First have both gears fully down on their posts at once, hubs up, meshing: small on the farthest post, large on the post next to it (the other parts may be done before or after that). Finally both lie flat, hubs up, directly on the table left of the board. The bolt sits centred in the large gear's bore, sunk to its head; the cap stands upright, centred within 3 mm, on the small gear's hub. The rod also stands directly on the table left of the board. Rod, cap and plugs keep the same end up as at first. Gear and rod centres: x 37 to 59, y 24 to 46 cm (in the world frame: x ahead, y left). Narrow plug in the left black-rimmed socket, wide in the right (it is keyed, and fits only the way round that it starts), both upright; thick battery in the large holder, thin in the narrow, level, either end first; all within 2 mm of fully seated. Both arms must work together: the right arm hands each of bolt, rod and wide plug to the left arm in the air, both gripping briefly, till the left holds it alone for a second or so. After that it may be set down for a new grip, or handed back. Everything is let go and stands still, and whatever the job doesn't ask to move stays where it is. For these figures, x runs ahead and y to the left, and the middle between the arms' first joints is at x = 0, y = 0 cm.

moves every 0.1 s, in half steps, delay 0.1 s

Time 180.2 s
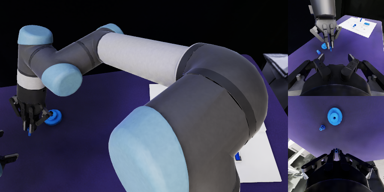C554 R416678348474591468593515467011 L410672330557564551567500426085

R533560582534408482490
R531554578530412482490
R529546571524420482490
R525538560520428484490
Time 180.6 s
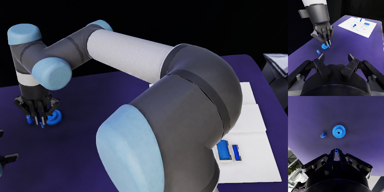C554 R420684359492597476599510506011 L410672330557564551567500426085

R521532549513442484490
R513524535509456487490
R508518522505472493490
R502514511503484496490
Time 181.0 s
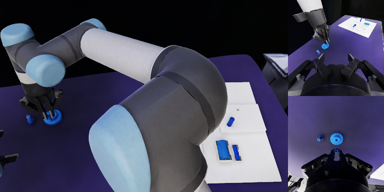C554 R423687365503598482595503532011 L410672330557564551567500426085

R499512504500492498490
R498510502
R496508499
R496508499
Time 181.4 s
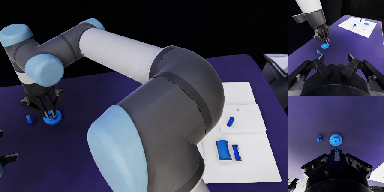C554 R424688366505598483593501536011 L410672330557564551567500426085

R496506497
R498504498
hold
hold
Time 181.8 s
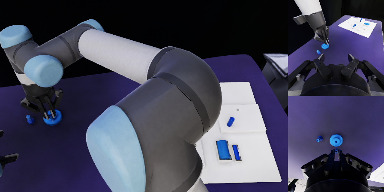C554 R424689366505598483593501537011 L410672330557564551567500426085

hold
hold
hold
hold
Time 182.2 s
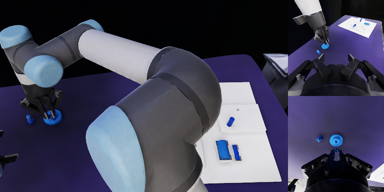C554 R423689366506598483593501537011 L410672330557564551567500426085

hold
hold
hold
hold
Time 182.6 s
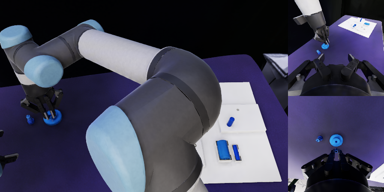C554 R423689366505598483593501537011 L410672330557564551567500426085

hold
R499498504
R499496506
R498496508
R496498509
R496498509
R496500509
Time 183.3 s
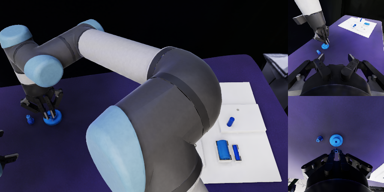C554 R423689366505598483593501537011 L410672330557564551567500426085

R496502511
R496504511
R496504511
R498504512
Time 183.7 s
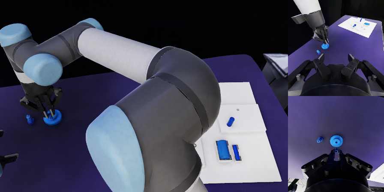C554 R423688367505598483593501537011 L410672330557564551567500426085

R498506512
R498506512
R498506512
R496506511
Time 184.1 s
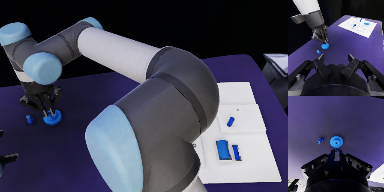C554 R422688368505598483593501537011 L410672331557564551567500426085

R496506511
R496506511
R496506511
R498506512
